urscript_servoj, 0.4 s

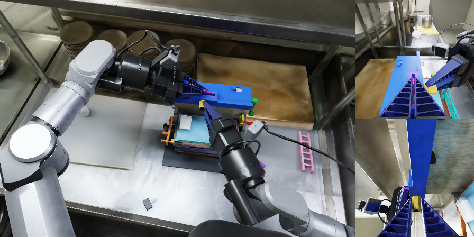R joints -50 -40 46 -130 11 54 63, 480 50 284, 87 49 1, 1 0 -100, 19. L joints -91 61 -75 -52 -6 -72 -2, 511 59 309, 6 -97 -21, -100 -6 -2, 6. Camera 95 54 851, 50 10 -86, 19 -98 0
servoj([-0.8724, -0.6941, 0.7996, -2.2775, 0.1997, 0.9449, 1.0915]) # right
rq_move(208) # right
servoj([-1.5869, 1.0636, -1.3139, -0.9158, -0.1108, -1.2489, -0.0402]) # left
rq_move(240) # left

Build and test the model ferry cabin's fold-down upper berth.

servoj([-0.8722, -0.6937, 0.7980, -2.2785, 0.2030, 0.9443, 1.0921]) # right
rq_move(174) # right
servoj([-1.5868, 1.0604, -1.3138, -0.9129, -0.1113, -1.2492, -0.0397]) # left
rq_move(207) # left
